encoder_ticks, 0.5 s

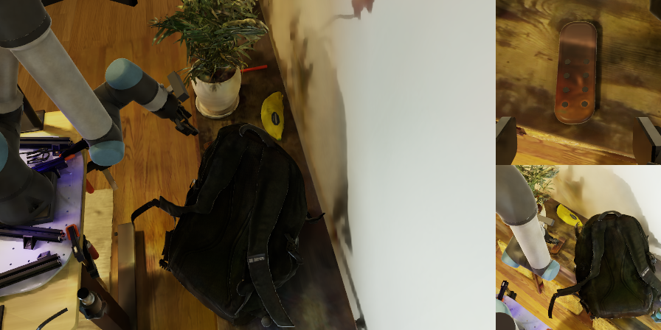R joints -176 -62 144 -202 -86 -7, 450 183 472, 48 11 -87, 21 -98 0, 63. Camera 469 -583 1333, 11 56 -82, 98 -20 0
46,1348,3686,-251,1069,1970,63

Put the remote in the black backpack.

66,1647,3549,-485,1049,2008,63
